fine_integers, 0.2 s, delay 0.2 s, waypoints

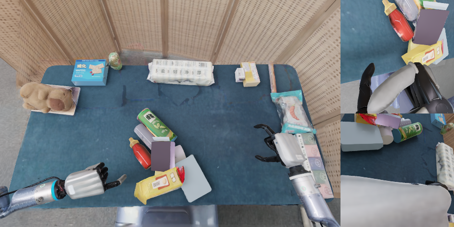R 376 -314 214, 18 75 -63, 90 13 41, 97, tips -34 77 130, -50 160 130, -43 84 83, -61 79 76, -73 80 61. L 249 197 183, 11 -41 -91, 3 -91 41, 96, tips 21 76 136, 30 160 140, 29 76 82, 46 81 73, 59 83 56. Camera 226 -9 858, 36 1 -93, 3 -100 0
37570,-31404,21375,-15034,-20946,-11271,9700,-3441,7747,13037,-4988,16026,13039,-4311,8423,8260,-6061,7921,7645,-7255,8016,6090,24943,19655,18283,27144,703,1407,9607,2077,7552,13601,3009,16020,13994,2857,7591,8185,4597,8143,7279,5922,8278,5603

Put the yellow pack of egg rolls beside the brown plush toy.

37570,-31404,21375,-15034,-20946,-11271,9700,-3441,7747,13037,-4988,16026,13039,-4311,8423,8260,-6060,7921,7645,-7255,8016,6090,22994,10828,16755,27702,-8808,2973,9229,2077,7549,13603,3008,16023,13993,2858,7591,8185,4597,8143,7279,5922,8278,5603
